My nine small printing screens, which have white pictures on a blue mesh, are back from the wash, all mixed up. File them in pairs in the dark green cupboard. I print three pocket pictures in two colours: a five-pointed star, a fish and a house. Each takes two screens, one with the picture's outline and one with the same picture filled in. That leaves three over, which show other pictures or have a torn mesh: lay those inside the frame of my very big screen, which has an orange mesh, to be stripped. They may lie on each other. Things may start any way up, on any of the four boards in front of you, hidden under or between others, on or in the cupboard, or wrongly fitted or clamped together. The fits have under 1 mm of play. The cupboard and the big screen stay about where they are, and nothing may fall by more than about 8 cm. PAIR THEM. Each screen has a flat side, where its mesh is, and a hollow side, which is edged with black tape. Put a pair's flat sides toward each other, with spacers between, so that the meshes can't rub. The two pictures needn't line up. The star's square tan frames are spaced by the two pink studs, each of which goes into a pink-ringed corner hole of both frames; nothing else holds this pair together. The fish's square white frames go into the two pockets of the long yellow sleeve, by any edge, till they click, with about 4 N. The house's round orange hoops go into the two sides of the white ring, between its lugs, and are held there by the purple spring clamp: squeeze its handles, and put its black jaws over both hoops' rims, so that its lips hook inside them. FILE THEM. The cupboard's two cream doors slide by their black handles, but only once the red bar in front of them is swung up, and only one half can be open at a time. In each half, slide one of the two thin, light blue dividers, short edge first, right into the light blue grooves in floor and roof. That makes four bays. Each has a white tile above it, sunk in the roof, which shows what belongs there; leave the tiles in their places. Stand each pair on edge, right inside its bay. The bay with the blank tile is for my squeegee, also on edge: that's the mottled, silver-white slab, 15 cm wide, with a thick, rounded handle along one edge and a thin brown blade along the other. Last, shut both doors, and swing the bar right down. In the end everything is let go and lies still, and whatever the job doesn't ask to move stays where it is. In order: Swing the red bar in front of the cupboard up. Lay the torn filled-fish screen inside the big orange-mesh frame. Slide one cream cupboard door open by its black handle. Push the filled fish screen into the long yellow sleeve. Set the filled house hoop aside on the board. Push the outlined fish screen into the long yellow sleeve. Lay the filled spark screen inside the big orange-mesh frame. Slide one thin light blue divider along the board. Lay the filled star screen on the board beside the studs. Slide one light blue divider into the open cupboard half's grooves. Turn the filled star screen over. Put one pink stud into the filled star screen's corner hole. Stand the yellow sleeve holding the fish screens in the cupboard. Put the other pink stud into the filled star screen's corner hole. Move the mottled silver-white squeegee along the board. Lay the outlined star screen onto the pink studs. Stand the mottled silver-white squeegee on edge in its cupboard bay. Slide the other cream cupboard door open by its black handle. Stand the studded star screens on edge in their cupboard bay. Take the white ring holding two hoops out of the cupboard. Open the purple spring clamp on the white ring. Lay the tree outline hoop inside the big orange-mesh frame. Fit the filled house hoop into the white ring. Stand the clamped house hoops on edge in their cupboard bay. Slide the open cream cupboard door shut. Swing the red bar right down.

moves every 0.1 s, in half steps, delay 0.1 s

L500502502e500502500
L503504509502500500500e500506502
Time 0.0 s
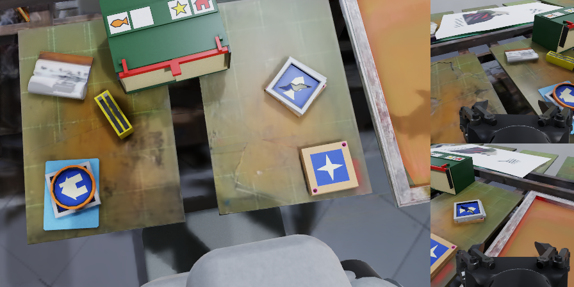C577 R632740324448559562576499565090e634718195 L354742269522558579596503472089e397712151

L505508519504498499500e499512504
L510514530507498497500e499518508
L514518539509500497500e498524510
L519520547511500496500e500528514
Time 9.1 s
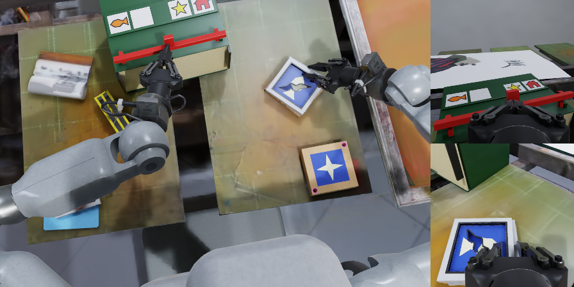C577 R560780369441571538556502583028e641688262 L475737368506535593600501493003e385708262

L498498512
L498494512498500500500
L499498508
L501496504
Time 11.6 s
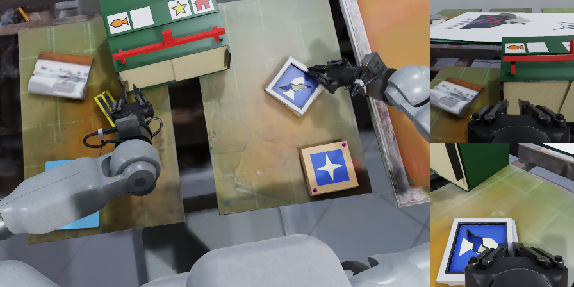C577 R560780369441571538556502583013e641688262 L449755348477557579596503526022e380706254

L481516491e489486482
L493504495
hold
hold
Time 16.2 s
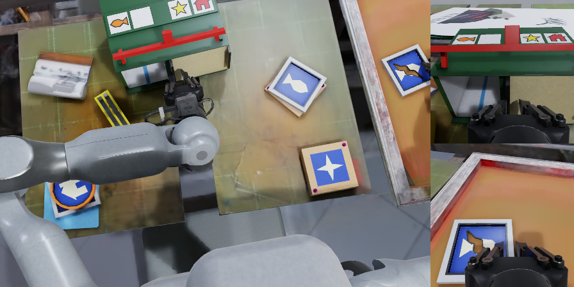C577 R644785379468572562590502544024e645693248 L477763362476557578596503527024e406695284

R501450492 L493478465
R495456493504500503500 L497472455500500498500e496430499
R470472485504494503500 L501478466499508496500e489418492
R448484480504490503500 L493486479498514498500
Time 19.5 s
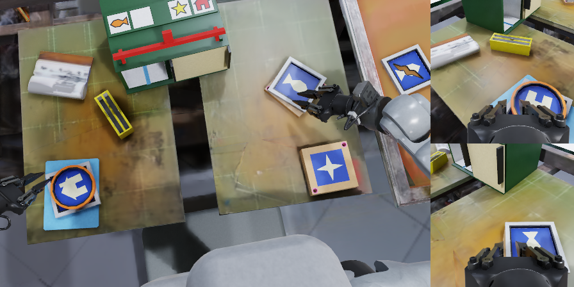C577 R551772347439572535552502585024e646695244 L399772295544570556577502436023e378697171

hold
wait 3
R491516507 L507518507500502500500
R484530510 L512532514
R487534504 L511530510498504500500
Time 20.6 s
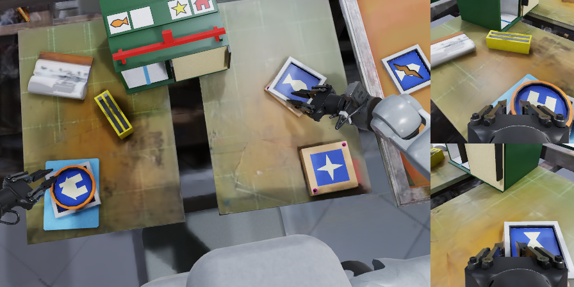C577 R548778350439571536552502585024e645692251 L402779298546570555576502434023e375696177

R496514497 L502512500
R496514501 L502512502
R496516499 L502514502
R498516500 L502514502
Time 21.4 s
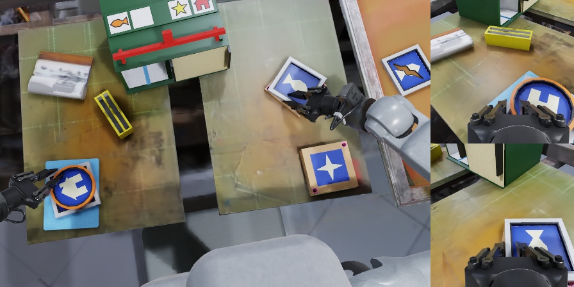C577 R547782350439571535552502585024e644691255 L403783299546570555576502434023e374695179

hold
hold
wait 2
R500502498500500500476 L500502500500500502477
R500502498500500500476 L500500500500500502477
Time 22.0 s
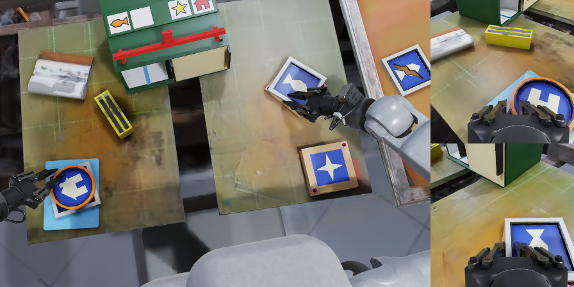C577 R547783350439571535552502585019e644690255 L403783299546570555576502435018e374695179

R500500500500500500486 L502500500500502500487
R500500500500500500488 L502500500500502500492
R500500500500500500488 L498500500500500500492
R500500500500500500488 L498500500500500500492
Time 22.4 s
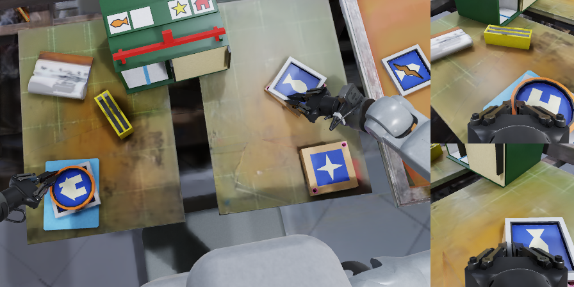C577 R547783350439571535552502585013e644691255 L403783299546570555575502434009e374695179

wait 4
R500480500 L500480500
R500460500 L500458500
R482456499499504506490 L516456504
R468462497498506510490 L529470507502498500492
R442470483492512513490 L564484508
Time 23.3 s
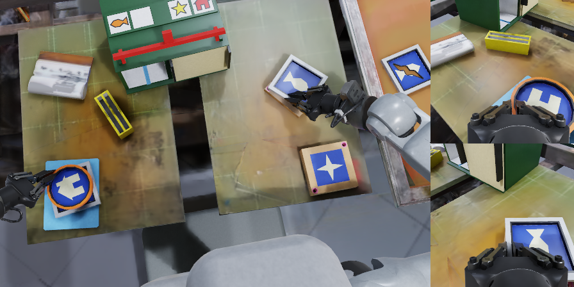C577 R545778349439571535554505584013e644691253 L404777299546570554576502435009e375695177

R421470476487518518490 L590490510
R392466463482518526490 L622496507500500500492
R381464461477520529490 L639502505
R371460458477518531490 L645504502
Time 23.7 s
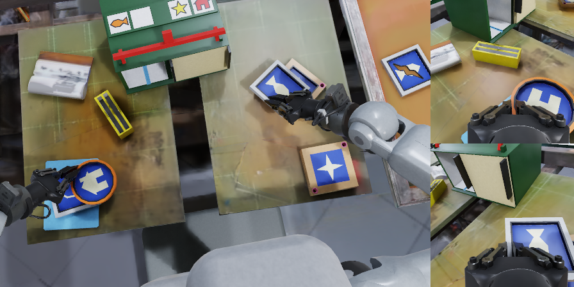C577 R529772345434565538565524573013e643689258 L422776302543571556578503437009e374695180

R369458459477518531490 L637510503
R369460459475516533490 L607516500
R366458461476512535490 L584522495
R370458466476508535490 L545530495498500498492
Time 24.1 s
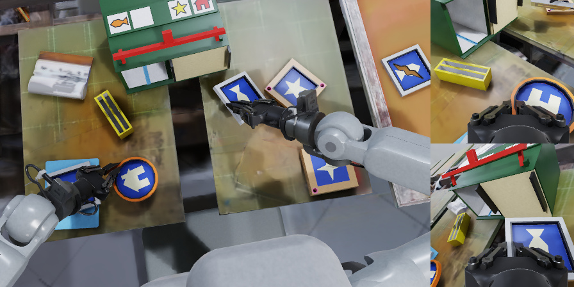C577 R501761339424552539565555553013e635686274 L447779304543570556577503437009e370693193

R370456466474506536490 L524536492
R367452471474506538490 L505538495
R368454475474504538490 L501536496
R367454481473502540490 L498524498
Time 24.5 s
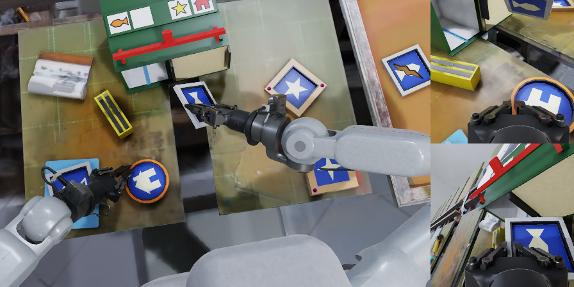C577 R479753335415539536551577537013e626687288 L450784303544570556577502436009e369692199

R369452486473500542490 L499512496
R370454492471496544490
R371456498471494544490
R385466508472492540490e427596537
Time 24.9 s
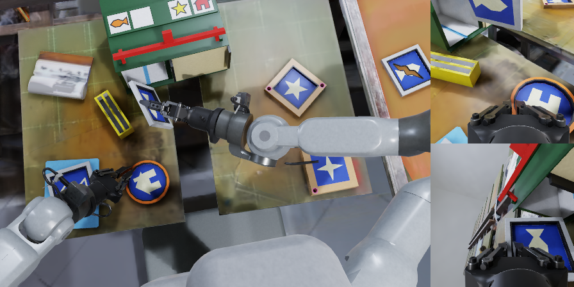C577 R454742334406517531524595519013e611695302 L450786303544570556577502436009e368692200

R399476511474488536490e436604522
R431494528480490527490
R453508531485488520490
R473520528492490511490e472558496
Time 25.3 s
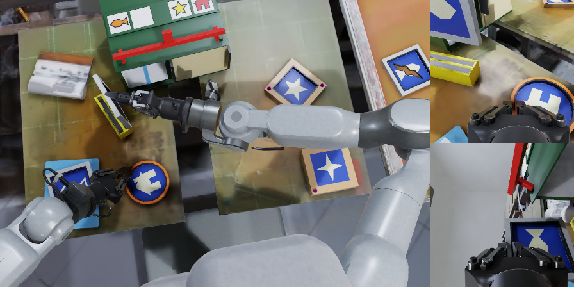C577 R437739337402500521501600503013e599711307 L450787303544570556577502436009e368692200

R486534524497494506490e484562487
R496538514
R497536506
R496516499
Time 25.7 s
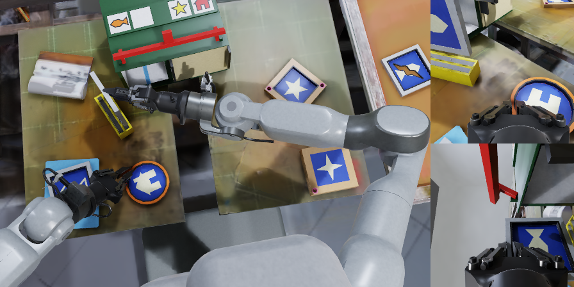C577 R434745341402497517497600501013e596720306 L450787303544570556577502436009e368692200

R496504497e499520492
R498494498e501516492
R500494500
R500496500
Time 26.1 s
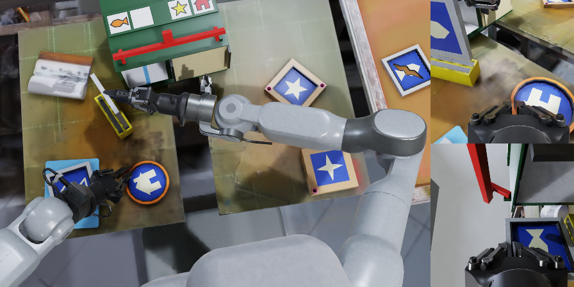C577 R434747340402497517497600501013e595723305 L450787303544570556577502436009e368692200

R500494500
R500496500
R500496500
R500496500
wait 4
L500498500500500500514
L500498500500500500513
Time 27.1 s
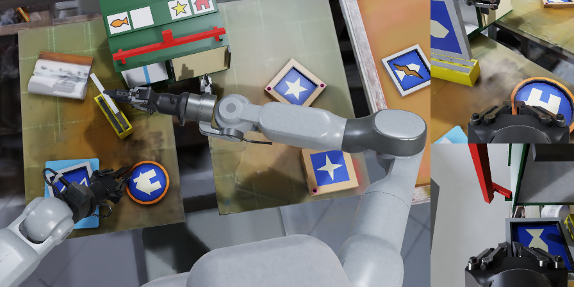C577 R434747340402497517497600501013e596723305 L450787303544570556577502437010e368692200

L500500500500500500510
hold
hold
hold
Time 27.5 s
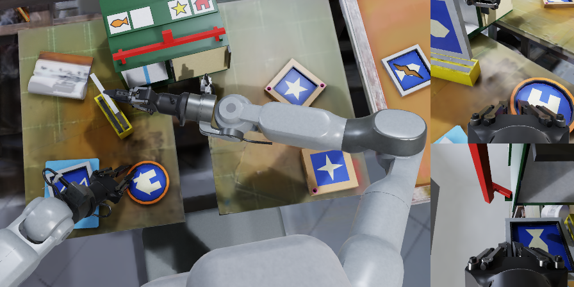C577 R434747340402496517497600501013e596723304 L450787303544570556577502437020e368692200

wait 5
R500504500
R498510500
R500512500
R498516500e500528486
R498518498498498498490e500534484
R500516502
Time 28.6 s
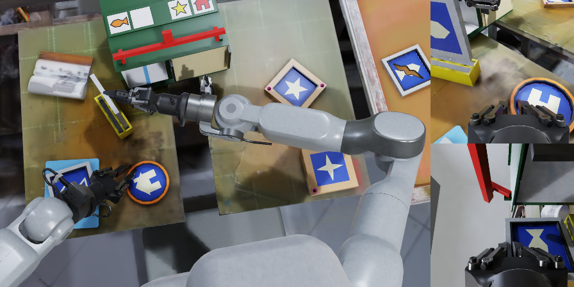C577 R434748340401496516497600502013e596725304 L450787303544570556577502437020e368692200

R499514504
R498516500
R498518500e498526488
R498518498e496528485
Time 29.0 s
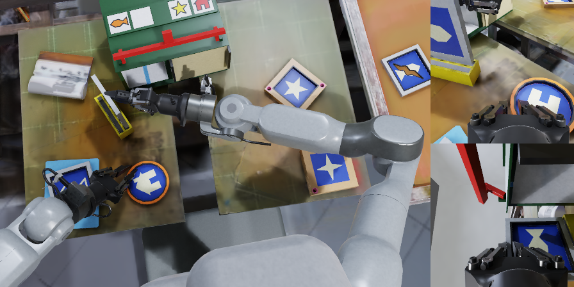C577 R434750340401497516497600501013e595728302 L450787303544570556577502437020e368692200

R498516500
R498516500
R500520500
R500522500
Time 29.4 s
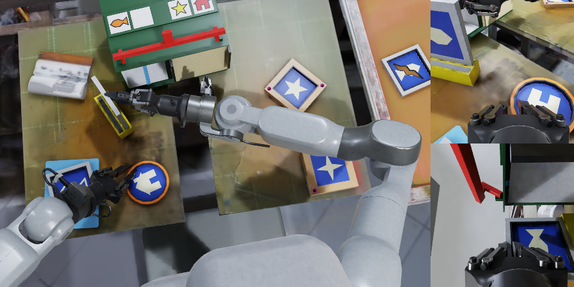C577 R434751340401496516496600501013e595731300 L450787303544570556577502437020e368692200

R500526500e496522487
R500530500e496526487
R500534500
R500536500
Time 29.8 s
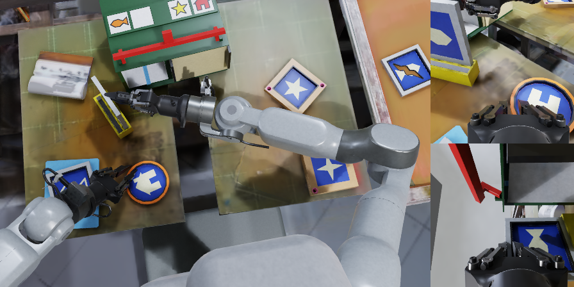C577 R434751340401495516495600502013e595733299 L450787303544570556577502437020e368692200

R500540500499500494490
R500500500500500500490
R500500500
R500504500
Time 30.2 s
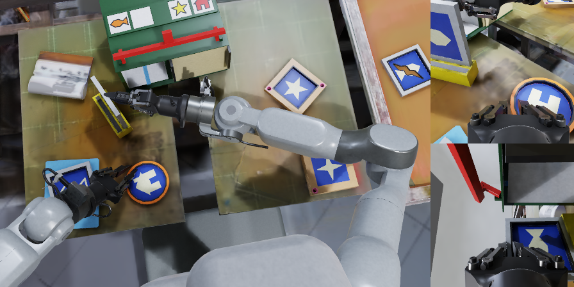C577 R434751340401494515494600502013e595734299 L450787303544570556577502437020e368692200

R500506500
R500506500
R500506500
R498504500499498496490
hold
R498498500498500498490
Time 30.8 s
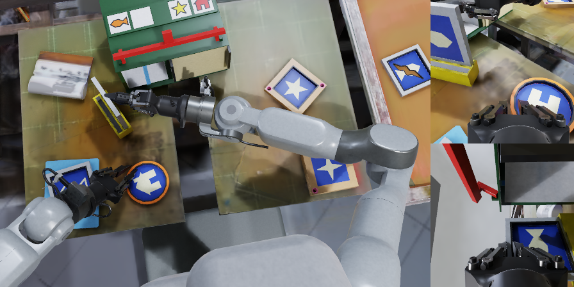C577 R434752340401496515496600501013e595734299 L450787303544570556577502437020e368692200

R498504500
R498504498498498498490
R500508500e499514492
R500512500e498518490
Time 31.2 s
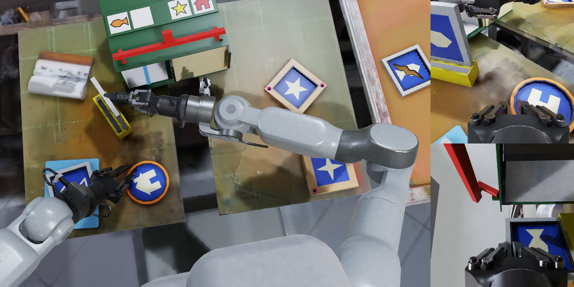C577 R433752340401497515497600501013e594734299 L450787303544570556577502437020e368692200

R500514502
R500518500
R500518500
R500522500
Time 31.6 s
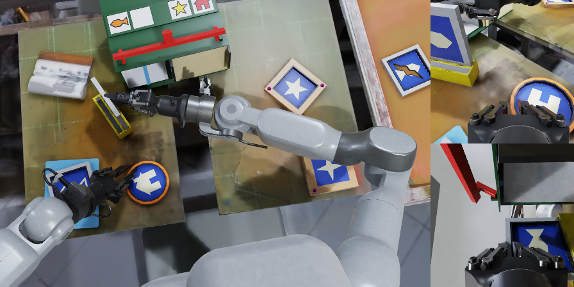C577 R433752340401496515496600501013e594736298 L450787303544570556577502437020e368692200

R498522500
R498518498
R498518498
R498518498
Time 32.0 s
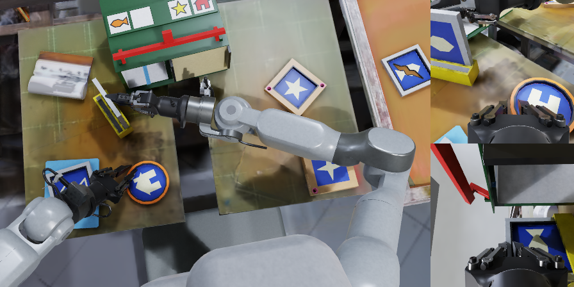C577 R433755341401496515496600501013e594737298 L450787303544570556577502437020e368692200

R498520498
R499518496e497512491
R499514496e499512494
R498512498
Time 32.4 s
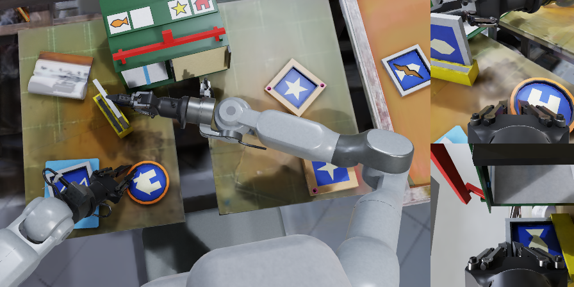C577 R434756341401496515496600501013e593738297 L450787303544570556577502437020e368692200

R498512498
R498512498
R500512498
R500512498
R500512498
R500510498
R500506498500500498514 L497476495500500500508
R500502500500500500513 L493454491500500500508
R500502500500500500510 L491452495504502501505
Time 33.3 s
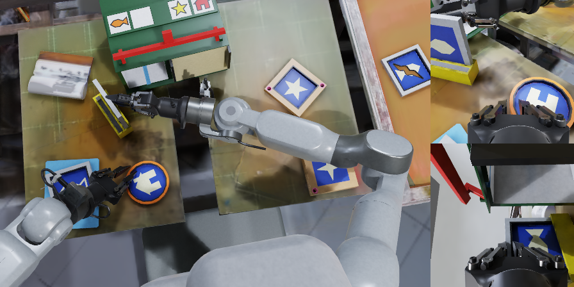C577 R433757340401496515496600501022e593738297 L449783301544571555577501437026e369692196

L489464492502506500500
L466478474499514506500
L443486465500522510500
L422492455498524512500
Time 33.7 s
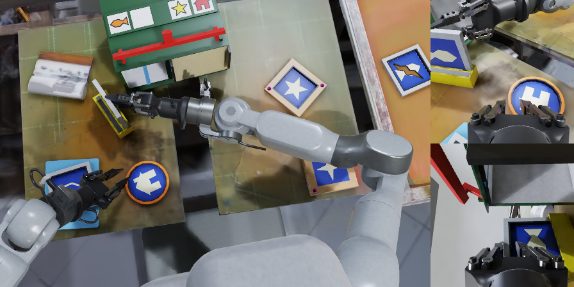C577 R433757341401496515496600500024e593738297 L445778296547572551571503429027e372694187

L412492452498526512500
L401488446496530512500
L396490439492532513500
L400488450492530511500
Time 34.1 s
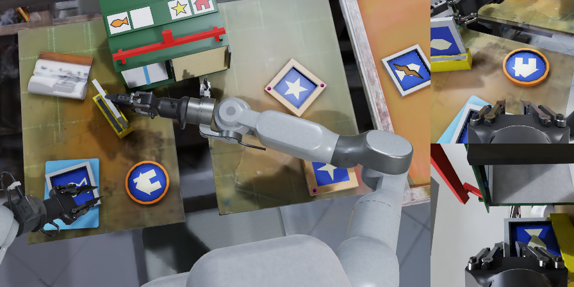C577 R433757341401496515496600501024e593738297 L425776282552579534548506412027e376696176

L414486456491530507500
L440488472493520503500
L462490486496510501500
L483496493e497488508
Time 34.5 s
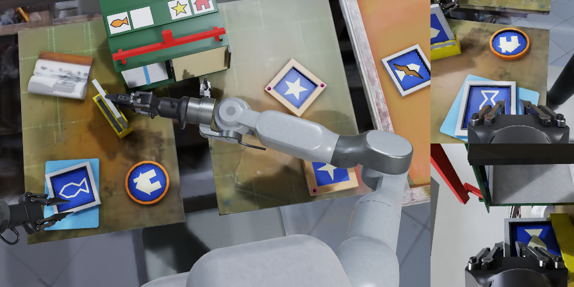C577 R433757341401496515496600501024e593738297 L413774275554581521533503406027e376695175

L492498501e497488506
hold
hold
hold
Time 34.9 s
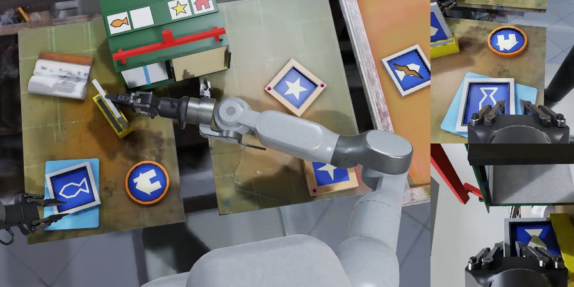C577 R433757341401496515496600501024e593738297 L412774274554581520532502405027e376694176

L504520503
L509536505
L512534500
L509528497
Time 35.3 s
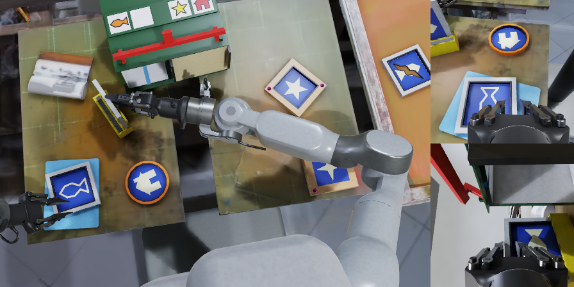C577 R433757341401496515496600501024e593738297 L413778276554581521532502405027e375693177

L506526499
L506524499
L504514499
L502512498
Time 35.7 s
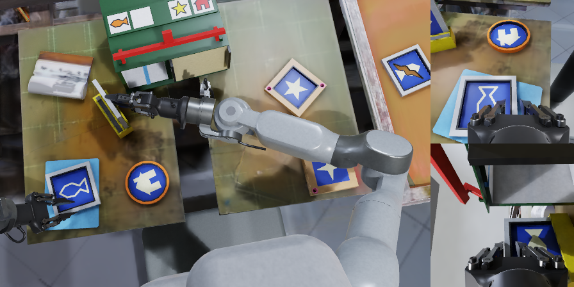C577 R433757341401496515496600501024e593738297 L414782276554581521532502405027e374693179

L502514498
L503514496
L502514498
L504514499
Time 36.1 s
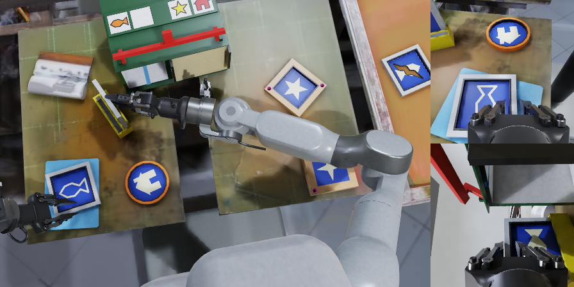C577 R433757341401496515496600501024e593738297 L415784276554581521532502405027e374693180

L504514499
L502508498
L500504498
hold
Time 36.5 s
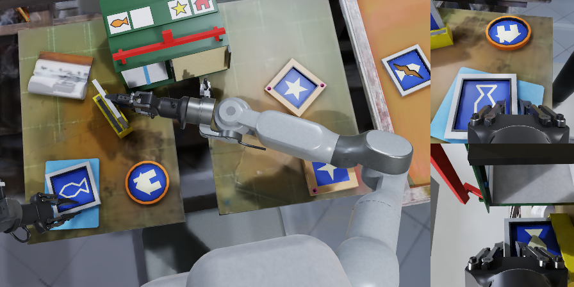C577 R433757341401496515496600501024e593738297 L415786276554581521532502405027e373693181

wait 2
L500502498500502500473
L500500498500502500473
L500500498500500500484
L500500500500500500488
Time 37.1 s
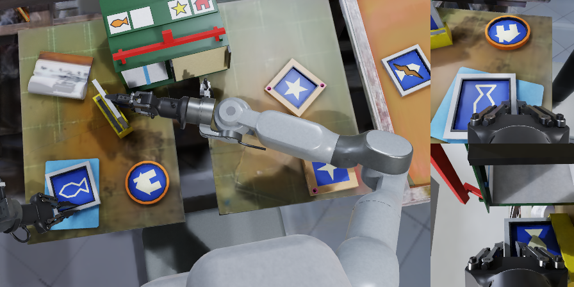C577 R433757341401496515496600501024e594738296 L415786276555581520532502405013e373693181

L500500500500500500488
L500500500500500500488
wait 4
R521498509 L500480500
R544498517 L500458500
R561500524505500495500 L500448510497498495490
R566500520511498492500 L502452514493494491490
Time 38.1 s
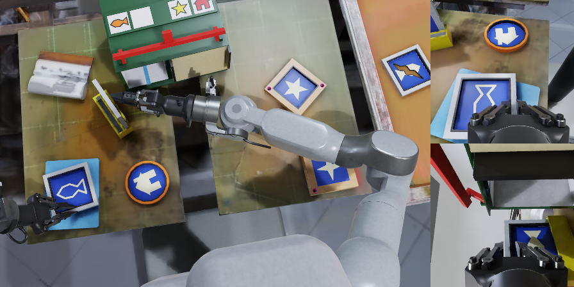C577 R438757342401496514496600501024e597737296 L415781275555581519532500405013e374693180

R583500513524494488500 L501446535491490482490
R600506505531490483500 L502434551486486475490
R624512499538488476500 L504426582485480469490
R639512493545486473500 L509424601484476461490
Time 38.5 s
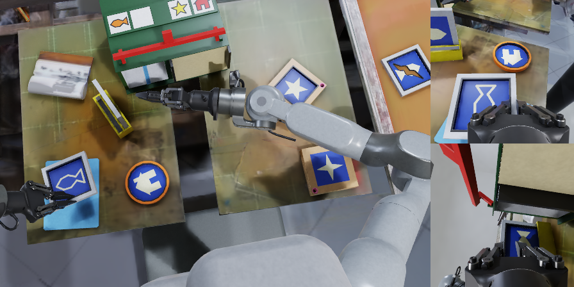C577 R458758342400506506508597523024e611727292 L419767284569571516540481410013e371693190

R646514486545486473500 L508432604482472459490
R646516484545486473500 L506442602482470459490
R645518478542486474500e578418439 L508454592480470458490
R643516478542486474500e571418434 L507464586480468460490
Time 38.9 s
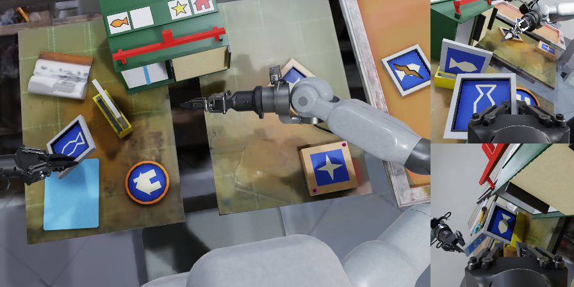C577 R482762337402522499518584551024e626715283 L423753303583551522546459422013e368692204

R643516478543486472500 L505472574482466461490
R643512478542488474500 L506476566482464463490
R641512475542488474500 L508482556480464462490
R641514475540486474500 L511480548482464463490
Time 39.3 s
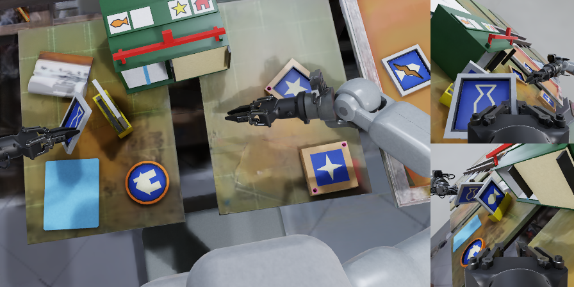C577 R514767331410544498524555580024e639700266 L425745321587527542548432445013e368692210

R641510477539486474500 L510486540482464463490
R643512478539488474500 L513486534482464463490
R641510477539486474500 L512492526483462465490
R641510479537486473500 L511492518485462465490
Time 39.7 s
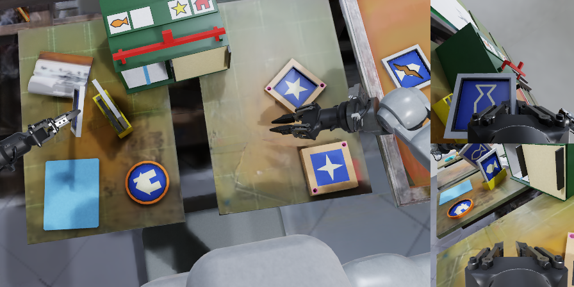C577 R538770326419558501522529593024e645692250 L426741329578512561540415465013e368693208

R623506487530490478500 L512494514483462465490
R607504488525492480500 L514494514483462465490
R574502491516494486500 L515494506485462465490
R546498493509496491500 L514498502485462467490
